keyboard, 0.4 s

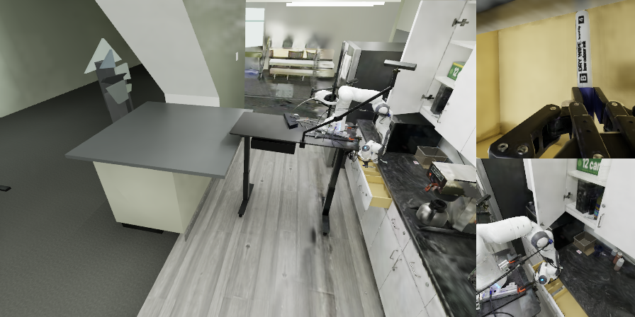R 1354 1448 2097, 42 84 35, -22 47 -86, 17. Camera 1355, 0 54 84, 100 0 0

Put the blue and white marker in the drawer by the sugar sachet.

> d1 f11 x17
